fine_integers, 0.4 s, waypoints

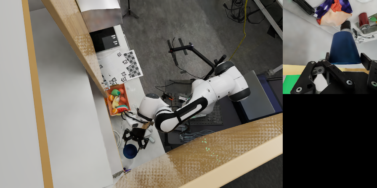R 481 357 472, 32 72 -61, -91 41 0, 76. Camera 425 383 1474, 0 -33 -94, -100 -1 0
48086,35714,47224,-12506,19370,6177,7550

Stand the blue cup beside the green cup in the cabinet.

52923,25404,59137,-6648,21892,3113,3638
